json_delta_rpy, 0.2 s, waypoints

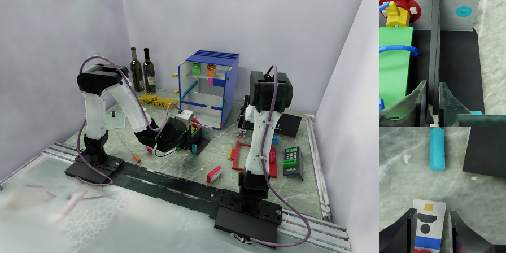R 434 -231 47, 87 8 -49, 7 -100 -4, 24. L 218 -15 67, 95 -20 -25, -20 -98 1, 8. Camera -447 -266 627, 77 29 -58, 35 -94 0

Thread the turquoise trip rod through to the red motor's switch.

{"right": {"position": {"x": 12.0, "y": 0.1, "z": -5.6}, "rotation": {"roll": -1.0, "pitch": 1.1, "yaw": 1.6}}, "left": {"position": {"x": -0.9, "y": 1.9, "z": -2.8}, "rotation": {"roll": 0.7, "pitch": 0.7, "yaw": -0.4}, "grip": 0.00}}
